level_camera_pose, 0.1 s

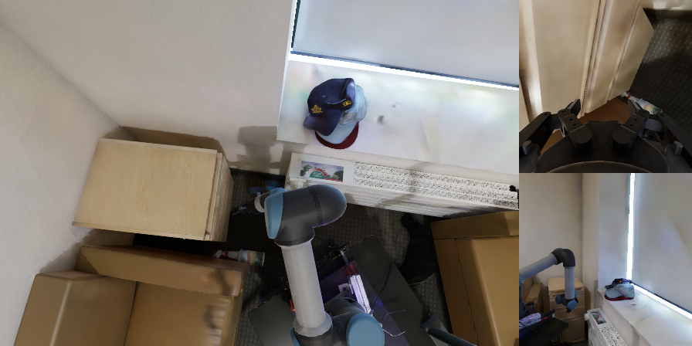R -86 1405 160, -61 78 -13, 77 62 16, 85. Camera 1226, 0 97 24, 100 0 0
R478851290439578487577562516085

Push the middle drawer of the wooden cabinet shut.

done
